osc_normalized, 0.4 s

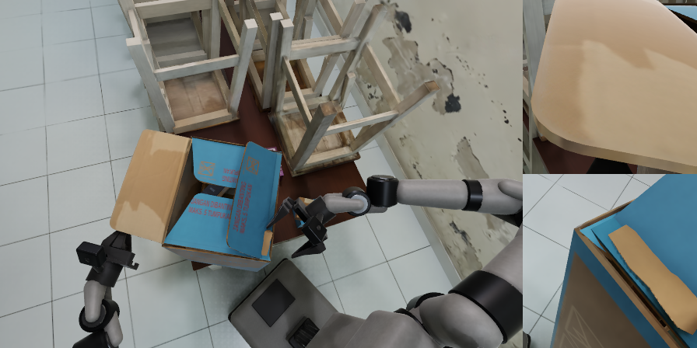R 339 -51 425, 12 86 -50, 97 1 24, 89. L 610 188 421, 54 -84 -9, -84 -54 2, 0. Base. Camera 345 99 1068, 22 -32 -92, -68 -72 9

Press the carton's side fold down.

[0.020, 0.023, 0.062, -0.029, 0.203, -0.122, -1.00, -0.058, -0.027, 0.201, 0.118, 0.071, 0.027, 1.00, 0.000, 0.000, 0.000]
